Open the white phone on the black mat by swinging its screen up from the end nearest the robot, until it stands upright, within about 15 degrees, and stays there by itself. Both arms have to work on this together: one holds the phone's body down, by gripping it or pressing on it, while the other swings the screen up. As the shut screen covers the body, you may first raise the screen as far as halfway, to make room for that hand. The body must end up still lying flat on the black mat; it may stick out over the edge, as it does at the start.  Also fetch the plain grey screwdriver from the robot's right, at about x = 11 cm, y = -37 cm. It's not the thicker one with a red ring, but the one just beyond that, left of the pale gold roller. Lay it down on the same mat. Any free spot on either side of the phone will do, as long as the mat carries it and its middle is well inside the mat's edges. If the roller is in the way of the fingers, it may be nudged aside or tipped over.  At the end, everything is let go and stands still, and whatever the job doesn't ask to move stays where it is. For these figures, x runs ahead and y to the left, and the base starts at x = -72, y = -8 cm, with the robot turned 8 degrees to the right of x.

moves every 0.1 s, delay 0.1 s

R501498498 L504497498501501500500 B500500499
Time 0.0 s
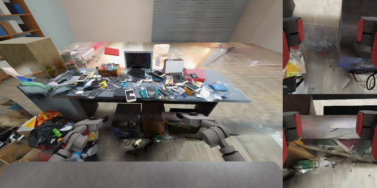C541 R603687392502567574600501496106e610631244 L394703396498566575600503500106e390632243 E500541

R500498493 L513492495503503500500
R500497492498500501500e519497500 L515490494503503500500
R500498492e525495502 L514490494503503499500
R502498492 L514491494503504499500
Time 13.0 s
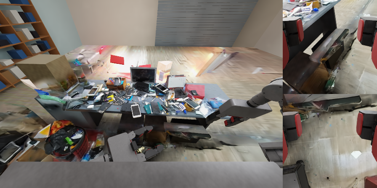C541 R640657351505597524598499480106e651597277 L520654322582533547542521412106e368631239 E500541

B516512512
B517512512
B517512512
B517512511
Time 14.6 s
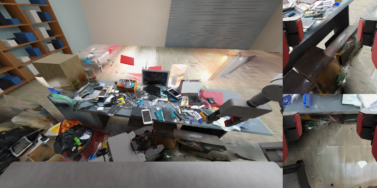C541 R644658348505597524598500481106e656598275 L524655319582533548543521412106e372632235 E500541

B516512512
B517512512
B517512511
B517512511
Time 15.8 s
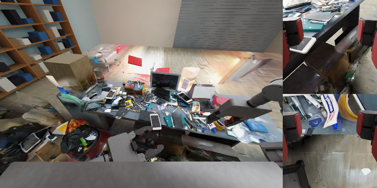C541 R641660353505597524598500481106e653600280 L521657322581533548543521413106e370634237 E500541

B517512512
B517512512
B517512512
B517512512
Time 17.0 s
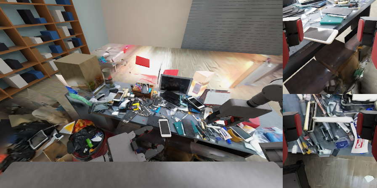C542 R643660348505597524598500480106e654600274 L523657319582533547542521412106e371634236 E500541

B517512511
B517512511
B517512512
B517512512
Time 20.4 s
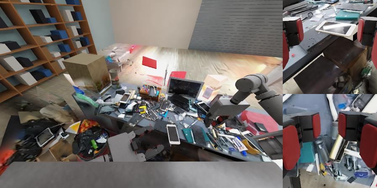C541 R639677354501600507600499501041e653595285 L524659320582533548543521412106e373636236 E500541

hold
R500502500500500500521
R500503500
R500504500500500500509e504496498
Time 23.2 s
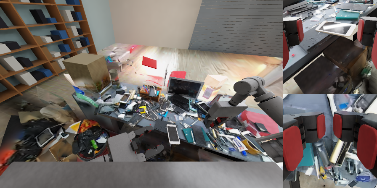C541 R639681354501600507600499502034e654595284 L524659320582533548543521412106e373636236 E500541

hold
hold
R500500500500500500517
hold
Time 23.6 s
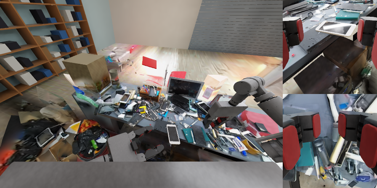C541 R639681354501600507600499502041e654595284 L524659320582533548543521412106e373636236 E500541

hold
R500500500500500500518
hold
R500499500500500500508
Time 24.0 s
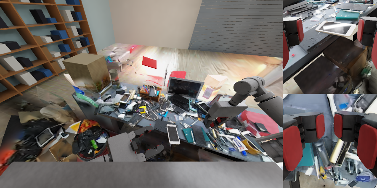C541 R639681354501600507600499502028e654595284 L524659320582533548543521412106e373636236 E500541

hold
hold
R500500500500500500516
hold
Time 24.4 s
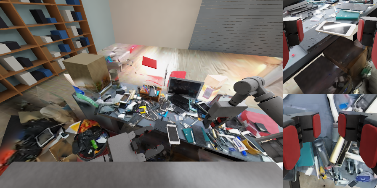C541 R639681354501600507600499502042e654595284 L524659320582533548543521412106e373636236 E500541

hold
R500500500500500500518
hold
R500499500500500500509
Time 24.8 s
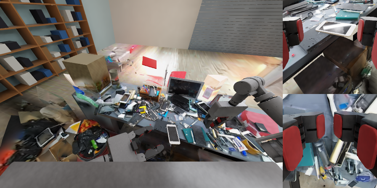C541 R639681354501600507600499502033e654595284 L524659320582533548543521412106e373636236 E500541

hold
hold
R500500500500500500516
hold
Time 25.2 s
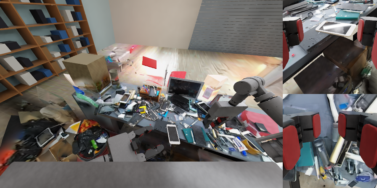C541 R639681354501600507600499502041e654595284 L524659320582533548543521412106e373636236 E500541

hold
R500500500500500500518
hold
R500500500500500500510
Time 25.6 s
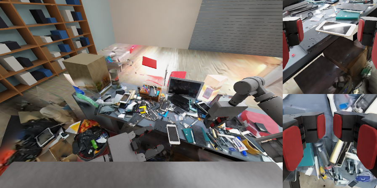C541 R639681354501600507600499502034e654595284 L524659320582533548543521412106e373636236 E500541

R500500500500500500509
hold
R500499500500500500517
hold
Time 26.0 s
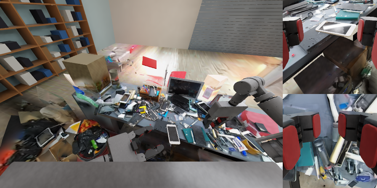C541 R639681354501600507600499502041e654595284 L524659320582533548543521412106e373636236 E500541

hold
R500500500500500500520
hold
R500500500500500500510
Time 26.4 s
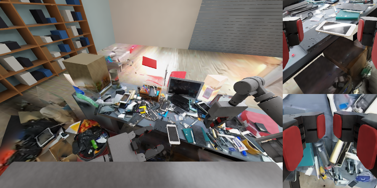C541 R639681354501600507600499502032e654595284 L524659320582533548543521412106e373636236 E500541

hold
hold
R500499500500500500517
hold
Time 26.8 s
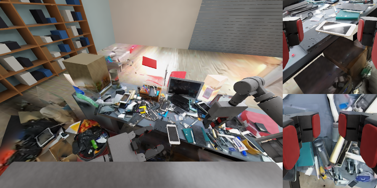C541 R639681354501600507600499502042e654595284 L524659320582533548543521412106e373636236 E500541

hold
R501500500500500500520
hold
R500500500500500500507
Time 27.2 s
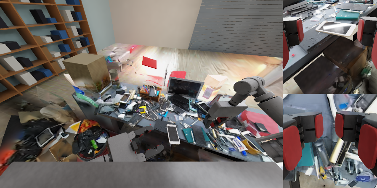C541 R639681354501600507600499502031e654595284 L524659320582533548543521412106e373636236 E500541

R500500500500500500513
hold
R500499501500500500515
hold
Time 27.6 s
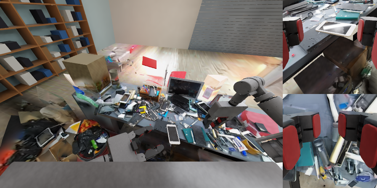C541 R639681354501600507600499502044e654595284 L524659320582533548543521412106e373636236 E500541

hold
R500500500500500500515
hold
R500499500500500500508
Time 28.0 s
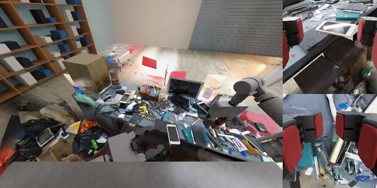C541 R640681354501600507600499502035e654595284 L524659320582533548543521412106e373636236 E500541

R500499500500500500513
hold
R500500500500500500514
hold
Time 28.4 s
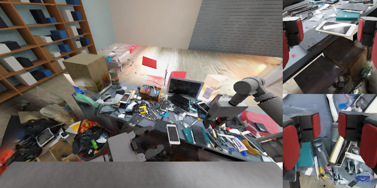C541 R640681354501600507600499502043e654595284 L524659320582533548543521412106e373636236 E500541

hold
R500500500500500500510
hold
R500500500500500500506
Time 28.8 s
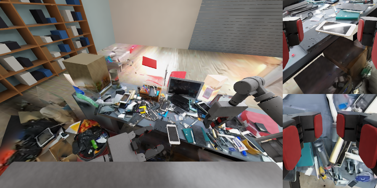C541 R640681354501600507600499502030e654595284 L524659320582533548543521412106e373636236 E500541

R500499500500500500517
hold
R500502500500500500511
R500503500
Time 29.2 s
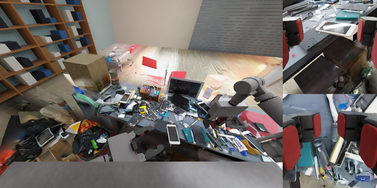C541 R640681354501600507600499502042e654595284 L524659320582533548543521412106e373636236 E500541

R500503500
R500503500500500500515
R501504500
R501503500
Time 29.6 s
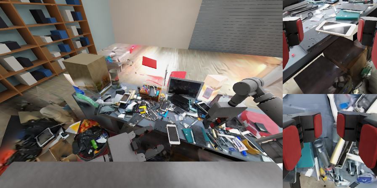C541 R639683354501600507600499501028e654595284 L524659320582533548543521412106e373636236 E500541

R502502500500500500519
R503502500
R502501500500500500510e505494498
R503500500e506493498
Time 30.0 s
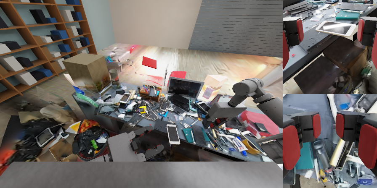C541 R640684354501600507600499502037e654596283 L524659320582533548543521412106e373636236 E500541

R504501499
R503501499500500500505
R502501500
R503501500
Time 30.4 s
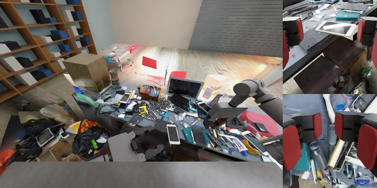C541 R641684354501600507600499501036e655594283 L524659320582533548543521412106e373636236 E500541

R503500500
R503501499
R504502499
R503501499
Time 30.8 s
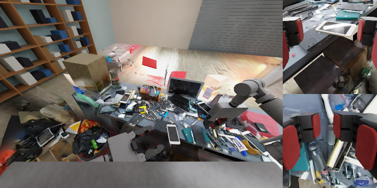C541 R642684355501600507600499501037e656594282 L524659320582533548543521412106e373636236 E500541

R500500500
R500500500
R500499500
R500498499
hold
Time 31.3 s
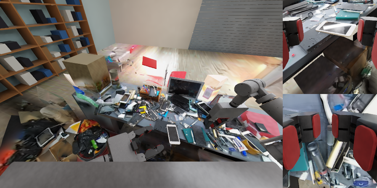C541 R642684355500600507600500501038e656594282 L525659320582533548543521412106e373636236 E500541

hold
hold
hold
hold
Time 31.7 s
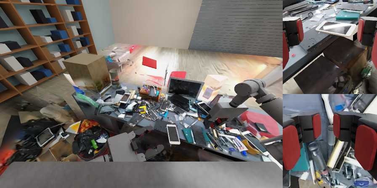C541 R642684355500600508600500502038e656594282 L525659320582533548543521412106e373636236 E500541

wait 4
R502499500
R503499500
R503499500
R504499500500500500505
R503499499500500500509
R503500499
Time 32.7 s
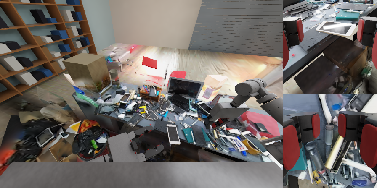C541 R644684354500600507600500501043e656594282 L525659320582533548543521412106e373636236 E500541

R503500500
R503500500500500500518
R502501500e504495498
R502501500500500500506e504495498
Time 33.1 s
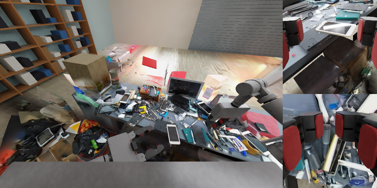C541 R645684354501600507600499502035e657593282 L524659320582533548543521412106e373636236 E500541

R501500499500500500507
hold
R500500500500500500510
hold
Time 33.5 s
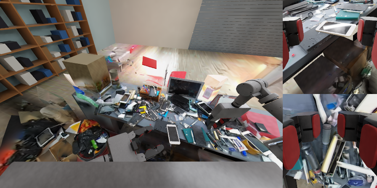C541 R646684354501600507600499502043e658592281 L525659320582533548543521412106e373636236 E500541

hold
R500499500500500500514
hold
hold
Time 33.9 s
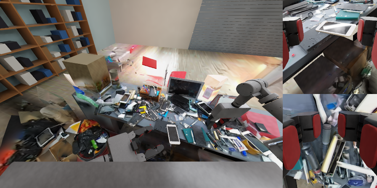C541 R646684354501600507600499502029e658592281 L525659320582533548543521412106e373636236 E500541

R500500500500500500510
hold
R500500500500500500505
R500500500500500500511
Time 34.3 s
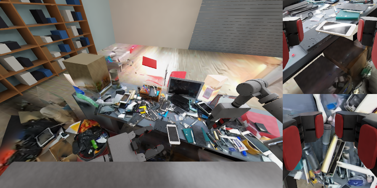C541 R646684354501600507600499502032e658592281 L525659320582533548543521412106e373636236 E500541

hold
R500500500500500500514
hold
hold
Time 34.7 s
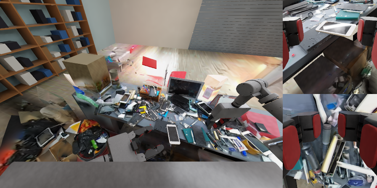C541 R646684354501600507600499502043e658592281 L525659320582533548543521412106e373636236 E500541

R500500500500500500515
hold
R500500500500500500505
R500500500500500500509
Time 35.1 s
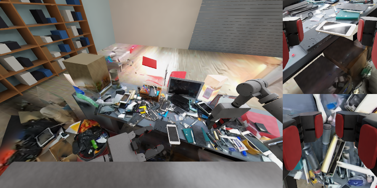C541 R646684354501600507600499502034e658592281 L525659320582533548543521412106e373636236 E500541

hold
R500500500500500500516
hold
hold
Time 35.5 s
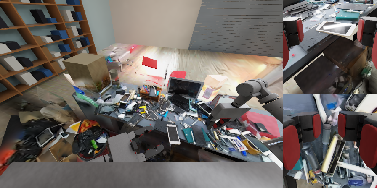C541 R646684354501600507600499502030e658592281 L525659320582533548543521412106e373636236 E500541

R500499500500500500517
hold
R500500500500500500506
R500500500500500500510
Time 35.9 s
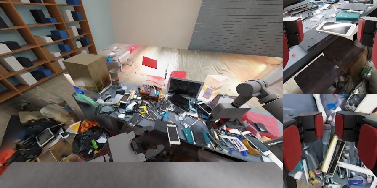C541 R646684354501600507600499502039e658592281 L525659320582533548543521412106e373636236 E500541

hold
R500500500500500500511
R500500500500500500510
hold
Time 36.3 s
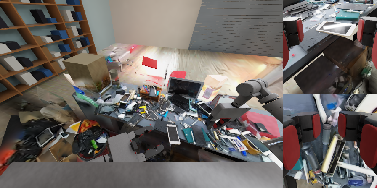C541 R646684354501600507600499502044e658592281 L525659320582533548543521412106e373636236 E500541

R500500500500500500517
hold
hold
R500500500500500500519
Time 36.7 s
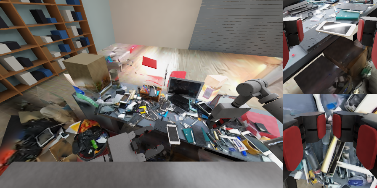C541 R646684354501600507600499502024e658592281 L525659320582533548543521412106e373636236 E500541

hold
R500500500500500500509
R500500500500500500511
hold
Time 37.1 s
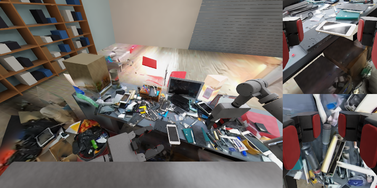C541 R646684354501600507600499502030e658592281 L525659320582533548543521412106e373636236 E500541

R500499500500500500517
hold
hold
R501500500500500500515
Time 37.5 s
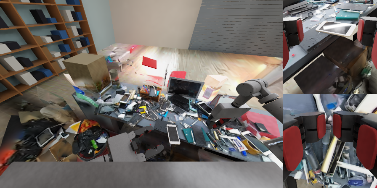C541 R646684354501600507600499502034e658592281 L525659320582533548543521412106e373636236 E500541

hold
R500500500500500500510
hold
hold
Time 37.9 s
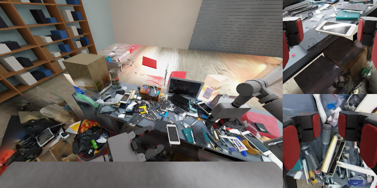C541 R646684354501600507600499502030e658592281 L525659320582533548543521412106e373636236 E500541

R500500500500500500516
hold
hold
R500500500500500500519
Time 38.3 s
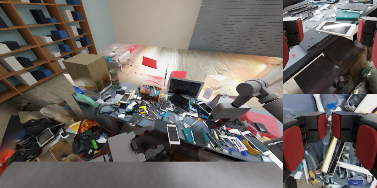C541 R646684354501600507600499502020e658592281 L525659320582533548543521412106e373636236 E500541

hold
R500499500500500500510
R500500500500500500510
hold
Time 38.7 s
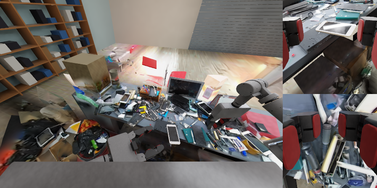C541 R646684354501600507600499502031e658592281 L525659320582533548543521412106e373636236 E500541

R500499500500500500515
hold
hold
R500500500500500500521
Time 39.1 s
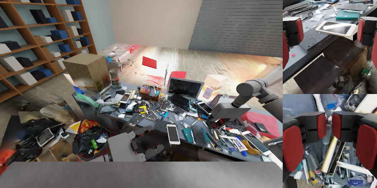C541 R646684354501600507600499502022e658592281 L525659320582533548543521412106e373636236 E500541

hold
R500500500500500500510
R500500500500500500509
hold
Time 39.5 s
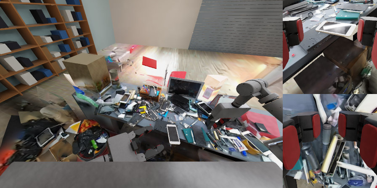C541 R646684354501600507600499502030e658592281 L525659320582533548543521412106e373636236 E500541

R500500500500500500517
hold
hold
R500500500500500500517
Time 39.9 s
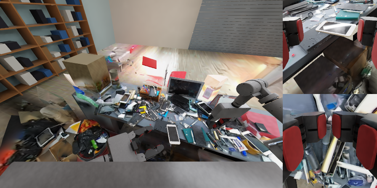C541 R646684354501600507600499502033e658592281 L525659320582533548543521412106e373636236 E500541

hold
R500500500500500500509
hold
hold
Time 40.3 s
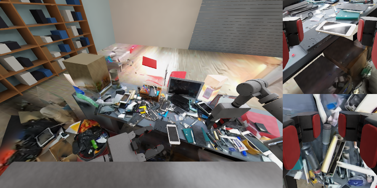C541 R646684354501600507600499502030e658592281 L525659320582533548543521412106e373636236 E500541

R500499500500500500516
hold
hold
R500500500500500500530
